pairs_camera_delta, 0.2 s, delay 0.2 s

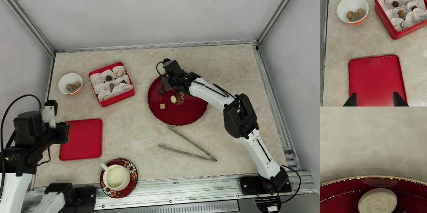R 46 -136 1041, -23 -20 95, 93 -34 16, 52. L -363 70 755, 0 -27 96, 100 0 0, 39. Camera 927, 0 -40 -92

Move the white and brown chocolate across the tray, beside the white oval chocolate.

R: position x=-1 y=-5 z=+10 rotation rx=+0.8 ry=-0.2 rz=+0.1 grip=+1 | L: position x=+0 y=+0 z=+0 grip=-1
